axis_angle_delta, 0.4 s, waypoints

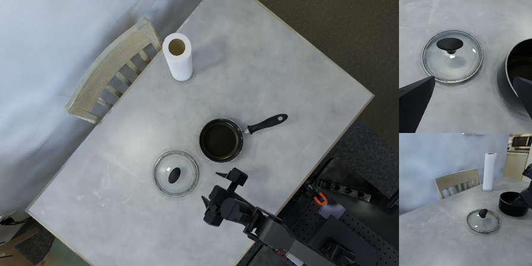R 507 88 159, 68 10 -73, 14 -99 0, 86. Camera 633 -2 1054, 2 -2 -100, -78 -63 0

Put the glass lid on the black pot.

position: 9.6 5.9 -8.8; rotation: -0.04 0.65 0.76 4.6
